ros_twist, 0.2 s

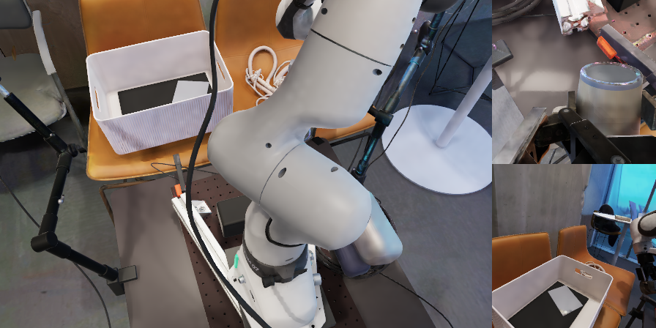R 336 -189 125, -53 34 -78, 53 85 1, 63. Camera -288 136 940, 56 -15 -81, -27 -96 0

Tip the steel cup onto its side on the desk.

twist: {linear: {x: -0.002, y: 0.007, z: -0.008}, angular: {x: -0.35, y: -0.58, z: 0.07}}
gripper: {position: 0.023}
